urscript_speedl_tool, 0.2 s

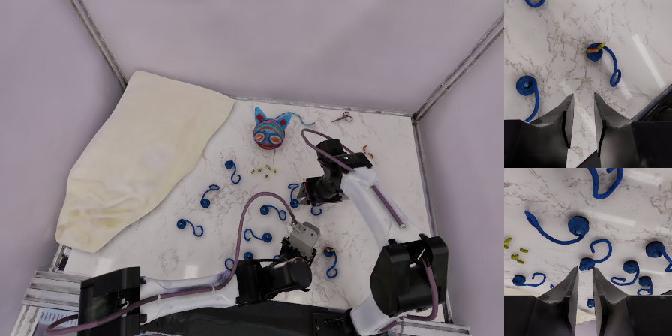R 161 773 272, -9 99 6, 12 7 -99, 15. L 152 760 104, 65 56 51, 74 -31 -60, 22. Camera 864, 1 90 44, 100 -1 0

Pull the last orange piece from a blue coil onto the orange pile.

speedl(in_tool([0.080, 0.111, -0.018, -0.33, -0.18, 0.42]), a=5) # right
rq_move(208) # right
speedl(in_tool([0.008, 0.033, 0.036, -0.02, 0.02, -0.23]), a=5) # left
rq_move(191) # left
